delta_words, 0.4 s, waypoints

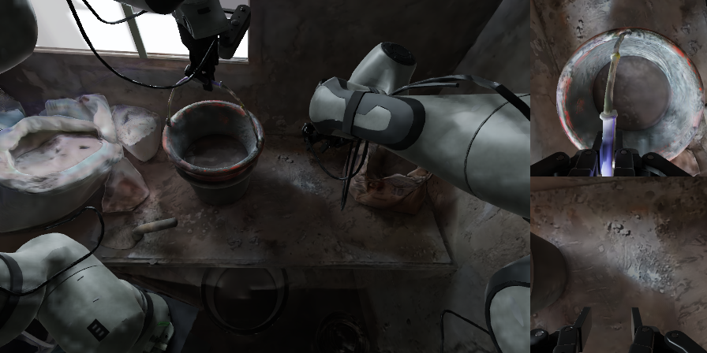R 176 589 523, -19 96 21, 98 20 0, 41. L -115 416 561, 3 99 10, -30 11 -95, 14. Camera 847, 4 82 57, 100 -5 0

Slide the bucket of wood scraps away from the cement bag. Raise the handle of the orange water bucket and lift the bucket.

R right 0 tipaway 0 open 1 L left 14 down 11 near 43 tipaway 0 close 13
